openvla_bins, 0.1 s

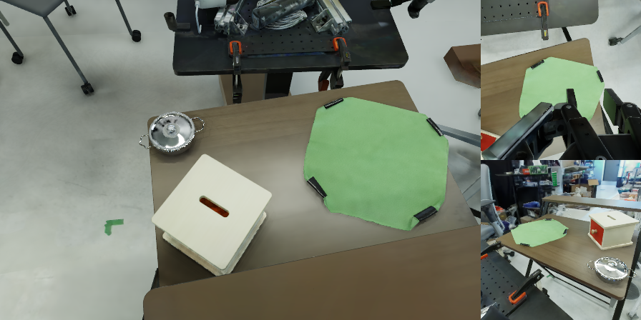R 276 -372 456, 12 46 88, 99 -2 -13, 36. Camera 642, 1 -46 -89

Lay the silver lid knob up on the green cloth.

120 133 131 128 130 132 103
